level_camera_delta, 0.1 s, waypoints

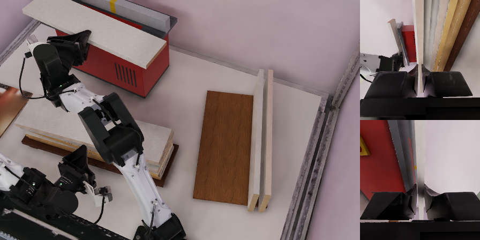R -278 808 870, 12 1 99, 5 -100 1, 15. L -261 939 558, 52 13 84, -5 99 -12, 5. Camera 1073, 0 82 58, 100 0 0

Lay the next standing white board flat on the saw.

R492528500501497495485 L500500500499501500501
